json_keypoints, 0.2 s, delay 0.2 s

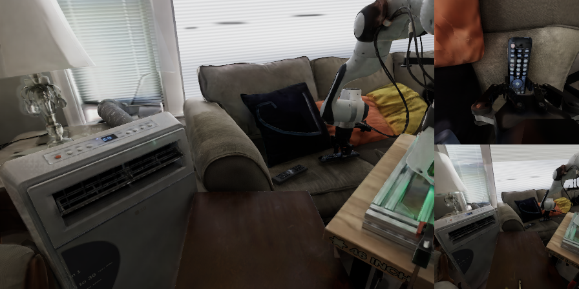R 371 -475 -104, -1 0 -100, -85 53 0, 50. Camera 2 691 524, 66 -60 -44, -69 -72 -6
{"arm": {"points": [371.6, -474.3, 15.6, 400.5, -493.1, -104.5, 341.6, -456.1, -104.3]}}

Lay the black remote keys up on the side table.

{"arm": {"points": [372.0, -468.7, 133.2, 384.1, -477.3, 13.2, 359.5, -460.5, 13.2]}}
